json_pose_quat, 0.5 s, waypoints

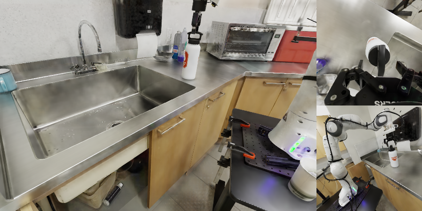R 514 -363 270, 0 2 -100, -2 100 2, 88. Camera 331 637 361, 31 -80 -51, -92 -39 5
{"arm": {"position": [0.514, -0.363, 0.270], "rotation": [0.001, 0.009, -1.000, -0.008], "gripper": 0.088}}

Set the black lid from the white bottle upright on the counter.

{"arm": {"position": [0.510, -0.354, 0.268], "rotation": [-0.001, 0.005, -1.000, 0.001]}}
